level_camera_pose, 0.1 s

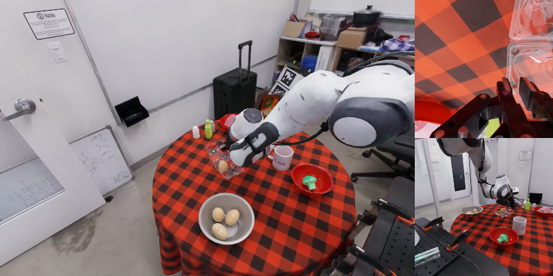R 49 699 775, -25 86 45, -88 -1 -47, 18. Camera 760, -4 63 78, 100 7 0
R512675444475586545412499453018

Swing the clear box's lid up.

R516673441470575559411500454000
